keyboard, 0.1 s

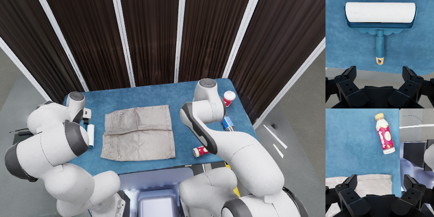R 182 891 493, 0 100 -5, 4 -5 -100, 85. L -560 1027 549, -41 91 -7, 18 1 -98, 85. Camera 1181, 0 83 56, 100 0 0

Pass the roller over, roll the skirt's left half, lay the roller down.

-
